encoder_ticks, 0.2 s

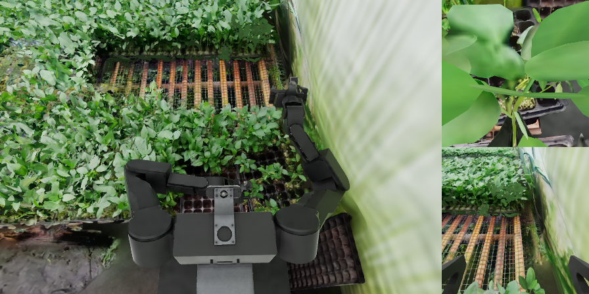R joints -51 35 33 -101 -35 -33 53, 604 -271 409, 98 -1 -21, -1 -100 1, 99. L joints 56 -22 -97 119 53 8 -39, 232 -111 152, -2 -77 -64, -100 3 -1, 3. Camera -184 8 1218, 53 -1 -85, -2 -100 -1
1465,2451,2423,898,1653,1668,2652,99,2690,1799,948,3402,2651,2136,1606,3

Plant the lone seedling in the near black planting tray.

1465,2451,2423,898,1653,1668,2652,99,2673,1768,924,3431,2623,2134,1619,0
